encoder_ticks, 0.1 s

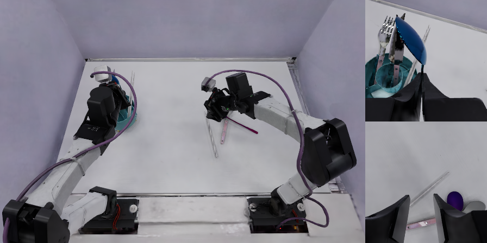R joints 26 95 65 -18 -24 -26, 353 -75 121, 36 63 -69, 87 -49 1, 35. L joints -13 61 42 3 -15 -19, 367 256 239, 96 4 -26, 11 -96 26, 2. Camera -110 43 857, 50 -1 -87, -1 -100 0
2340,3126,2788,1838,1776,1753,35,1896,2742,2530,2085,1875,1826,2

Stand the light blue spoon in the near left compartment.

2296,3189,2874,1629,1827,1650,36,1935,2767,2608,1944,1810,1749,1
